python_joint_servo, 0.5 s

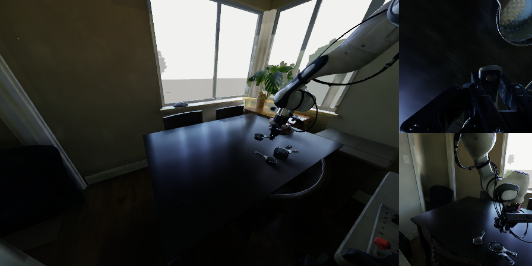R joints -34 43 7 -105 10 148 -78, 582 -273 104, 9 14 -99, -66 75 5, 27. Camera 186 503 504, 79 -41 -46, -47 -89 0
arm.servo_j([-0.593, 0.742, 0.125, -1.828, 0.166, 2.579, -1.359])
arm.gripper.move(0.027)

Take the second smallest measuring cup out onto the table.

arm.servo_j([-0.628, 0.963, 0.175, -1.612, 0.154, 2.573, -1.464])
arm.gripper.move(0.000)
